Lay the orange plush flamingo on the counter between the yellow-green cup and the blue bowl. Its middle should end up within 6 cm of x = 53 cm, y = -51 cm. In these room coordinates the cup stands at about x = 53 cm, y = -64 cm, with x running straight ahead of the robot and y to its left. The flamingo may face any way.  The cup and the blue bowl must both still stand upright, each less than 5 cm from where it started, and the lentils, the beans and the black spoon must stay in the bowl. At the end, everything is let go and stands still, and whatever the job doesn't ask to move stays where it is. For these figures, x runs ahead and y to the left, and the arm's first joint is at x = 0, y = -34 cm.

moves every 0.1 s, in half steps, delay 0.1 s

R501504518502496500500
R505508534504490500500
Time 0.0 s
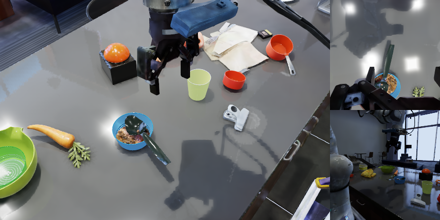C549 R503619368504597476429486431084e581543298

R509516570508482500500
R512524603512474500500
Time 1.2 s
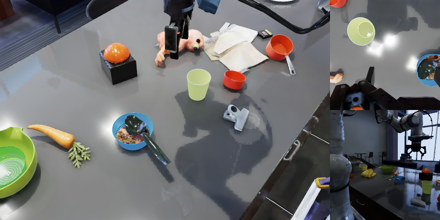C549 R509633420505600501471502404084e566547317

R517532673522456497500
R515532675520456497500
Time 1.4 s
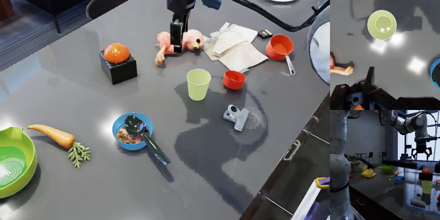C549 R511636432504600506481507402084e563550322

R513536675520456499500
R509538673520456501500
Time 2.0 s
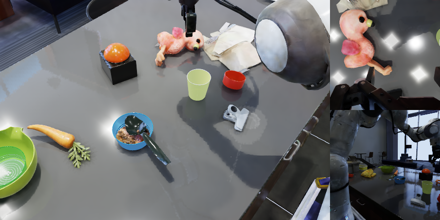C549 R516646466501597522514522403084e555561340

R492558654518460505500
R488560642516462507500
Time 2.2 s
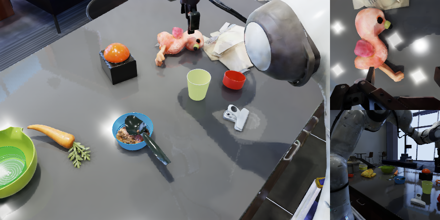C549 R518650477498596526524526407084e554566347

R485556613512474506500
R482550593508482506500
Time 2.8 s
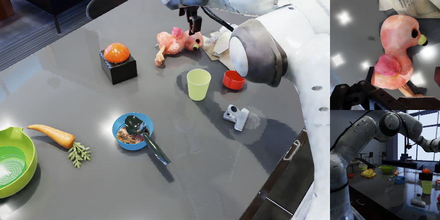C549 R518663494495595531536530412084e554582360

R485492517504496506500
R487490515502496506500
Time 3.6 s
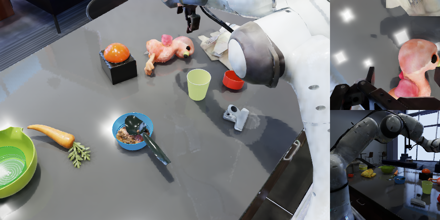C549 R516663496492594532536533413084e554584361

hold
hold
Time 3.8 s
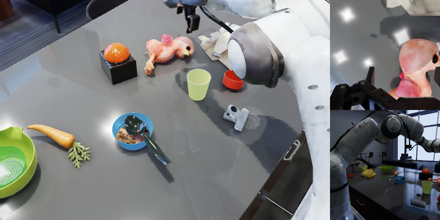C549 R516663497492594532536533413084e554584362

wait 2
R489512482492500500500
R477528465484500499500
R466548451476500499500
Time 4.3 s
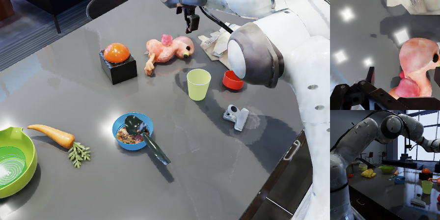C549 R515663496491595531537532413084e554584362

R460564446472500497500
R468558459476502497500
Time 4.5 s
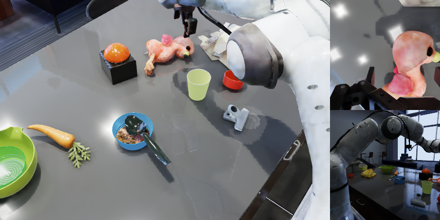C549 R513667492491596525538526411084e553585362

R475570477482504497500
R482578493488506498500
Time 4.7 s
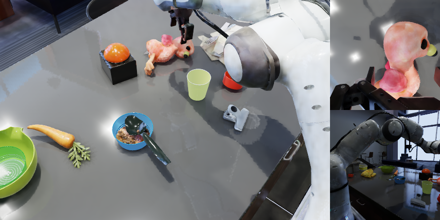C549 R510671489491598519539521410084e552588363

R488570500492506498500
R492568504494506498500
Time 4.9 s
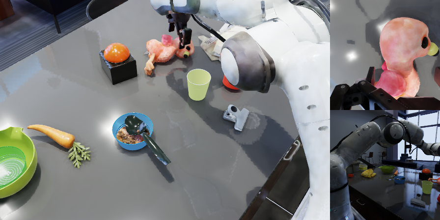C549 R509677488491598516539519410084e551591365

R492560508496506498500
R494546510498506500500
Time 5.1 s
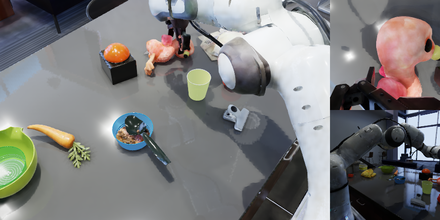C549 R508682488492599515539517410084e551595366

R496536510500508500500
R498522508500508500460
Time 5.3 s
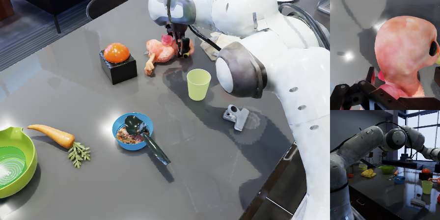C549 R508686488492599514540516410084e550598367

R498510506500508500460
R498500506502506500460
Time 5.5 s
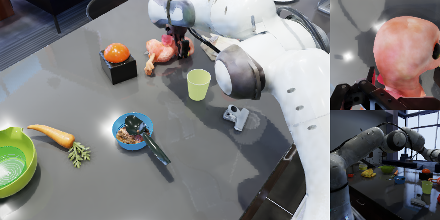C549 R508688489492599515539517410067e550599368

R500504498500506500460
R502512492498506498460
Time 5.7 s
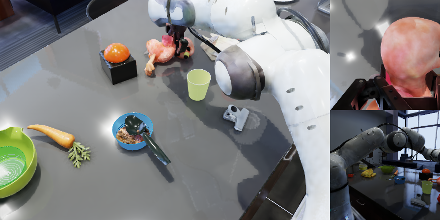C549 R507687490491598516539518410051e550600368

R502514492496506498460
R502512492498506498460
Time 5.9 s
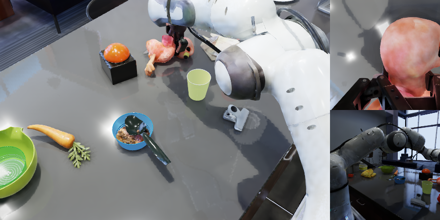C549 R507687490491598516538518409046e550600368

R502510492498504498460
R500510492498504498460
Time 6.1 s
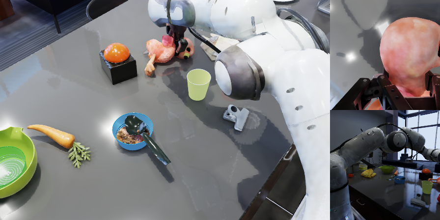C549 R507687490492598516538518409045e550600368

R500510492
R500510492
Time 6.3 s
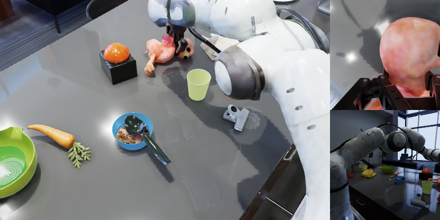C549 R507687490492598516536518409045e550600368

R500510492
R500510492
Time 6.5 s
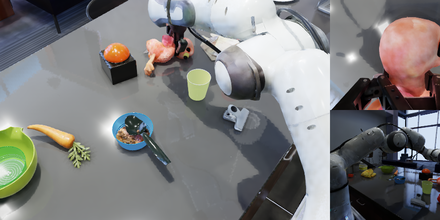C549 R507687490492598516536518408045e550600368

R500496492
R500484492
R500458492
R500432492
R500394488
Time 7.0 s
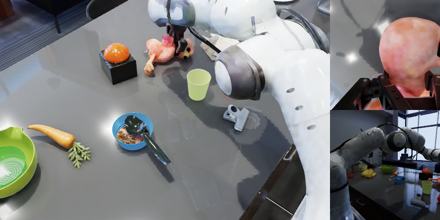C549 R507687490492598515535517408045e550599368

R502360488
R503336474
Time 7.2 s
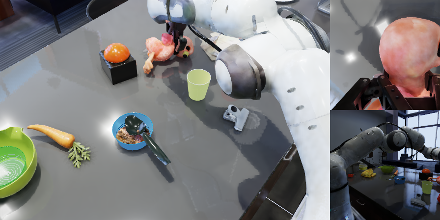C549 R507683489491599514535516408045e550598367

R506330460
R508358454
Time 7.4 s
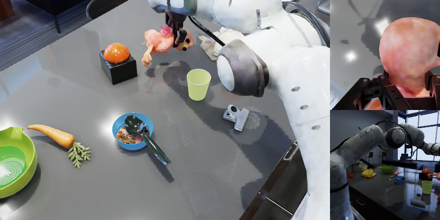C549 R506673488491599514535517408045e551594366

R514392449500496494490
R518432457500496494490
